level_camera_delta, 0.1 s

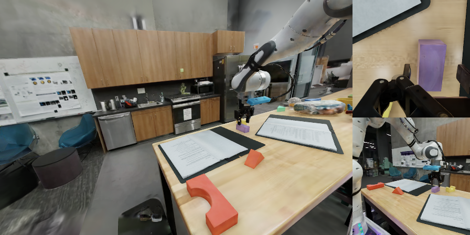R 413 314 743, 0 100 0, -94 0 -34, 63. Camera 369, -3 30 95, 100 10 0

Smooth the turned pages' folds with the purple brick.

R499517505500500500499
